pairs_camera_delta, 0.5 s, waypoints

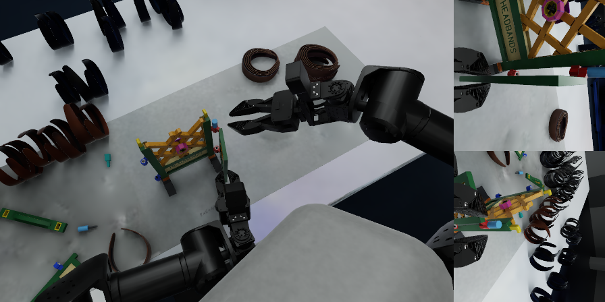R 15 -79 685, -86 8 50, 15 -91 39, 26. L -3 67 804, -15 -59 79, 98 -16 7, 10. Camera 872, 0 -38 -93

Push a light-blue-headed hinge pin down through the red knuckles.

R: position x=+0 y=+0 z=+0 rotation rx=+0.0 ry=-0.1 rz=+0.0 grip=+1 | L: position x=+16 y=-6 z=+2 rotation rx=+0.2 ry=-2.5 rz=-7.6 grip=+29
